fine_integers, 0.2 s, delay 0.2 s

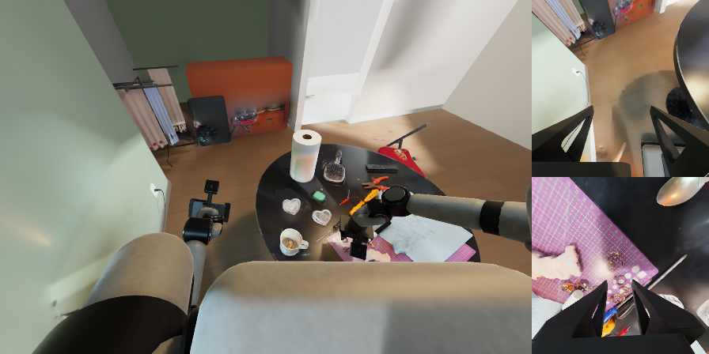R 360 -237 37, -3 0 -100, 30 95 -1, 37. L 457 269 105, 76 14 -64, 0 -98 -21, 89. Base. Camera 62 61 668, 70 1 -72, 1 -100 -1
35950,-23705,3712,-4682,-30786,33,3703,45745,26923,10481,-26770,1352,-12222,8930,0,0,0

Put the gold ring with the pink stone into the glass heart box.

36379,-23743,3178,-4694,-30872,38,3822,45741,26914,10484,-26764,1357,-12239,8914,-3,-4,1
